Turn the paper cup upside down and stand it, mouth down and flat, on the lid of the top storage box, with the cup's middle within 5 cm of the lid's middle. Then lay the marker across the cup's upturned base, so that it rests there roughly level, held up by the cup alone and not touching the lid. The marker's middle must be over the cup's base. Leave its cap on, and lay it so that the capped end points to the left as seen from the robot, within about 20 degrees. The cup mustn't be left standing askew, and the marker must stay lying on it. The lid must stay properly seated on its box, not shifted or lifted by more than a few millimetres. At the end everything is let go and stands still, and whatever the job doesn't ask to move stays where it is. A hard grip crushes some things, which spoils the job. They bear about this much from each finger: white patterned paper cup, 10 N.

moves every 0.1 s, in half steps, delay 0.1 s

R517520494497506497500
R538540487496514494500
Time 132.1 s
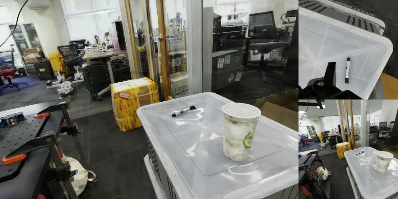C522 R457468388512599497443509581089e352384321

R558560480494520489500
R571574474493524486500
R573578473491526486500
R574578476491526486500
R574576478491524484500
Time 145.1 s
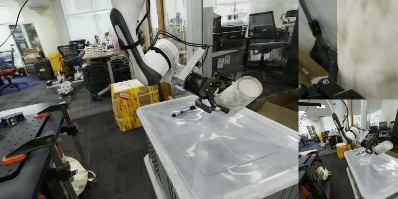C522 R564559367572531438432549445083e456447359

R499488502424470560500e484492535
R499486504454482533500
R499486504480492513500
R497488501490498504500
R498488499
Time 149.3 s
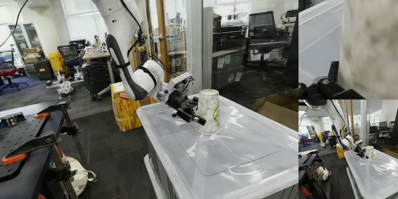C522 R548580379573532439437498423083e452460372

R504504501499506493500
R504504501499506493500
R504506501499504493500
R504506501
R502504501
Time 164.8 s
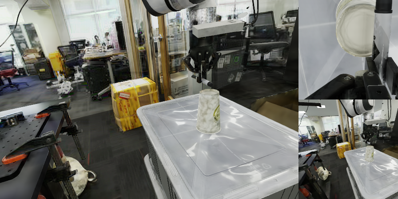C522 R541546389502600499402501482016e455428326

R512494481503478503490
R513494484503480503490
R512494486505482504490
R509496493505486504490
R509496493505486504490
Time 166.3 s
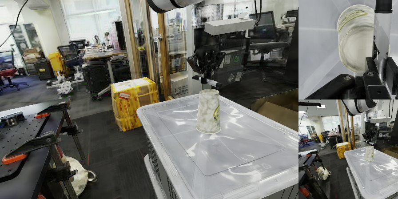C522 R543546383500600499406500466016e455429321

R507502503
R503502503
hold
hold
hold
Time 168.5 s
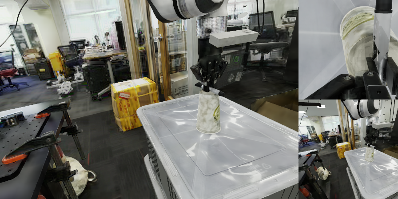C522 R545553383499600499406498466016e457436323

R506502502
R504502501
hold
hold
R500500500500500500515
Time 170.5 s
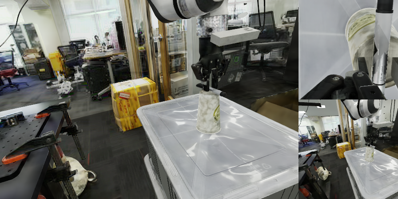C522 R547551383501600500406501466037e457434323

R496376477500500504540
R492396477499500504539
R488418482500500504531
R485450490500500504522
R483472495500500504514
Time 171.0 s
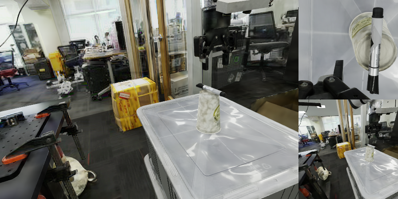C522 R550534380502600499406502466079e453426321

R484486498502500505505
R485488500
R487486499
R490484498
R493486497
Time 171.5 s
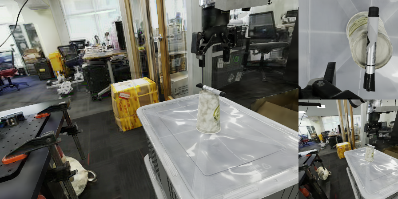C522 R548533380501600500406501466089e453425321

R494488498
R496494499
hold
hold
hold
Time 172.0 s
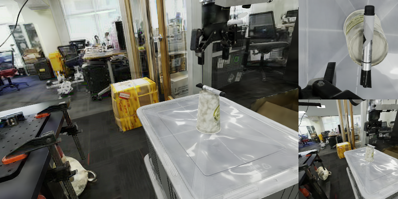C522 R547531380500600501406500466089e452424320

hold
hold
hold
hold
hold
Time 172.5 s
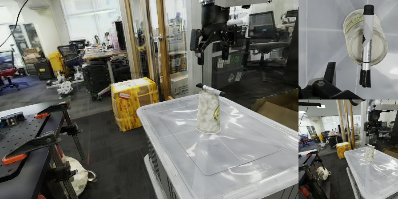C522 R547531380500600501406500466089e452424320

hold
hold
hold
hold
hold
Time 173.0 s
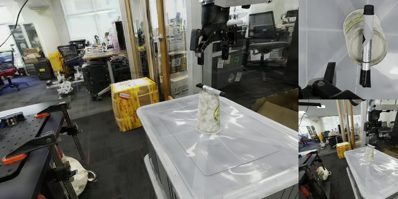C522 R547531380500600501406500466089e452424320

hold
hold
hold
hold
hold
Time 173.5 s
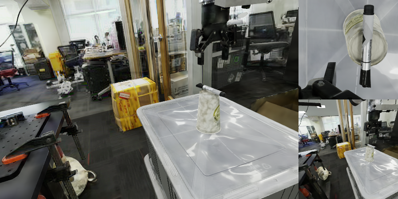C522 R547531380500600501406500466089e452424320

done
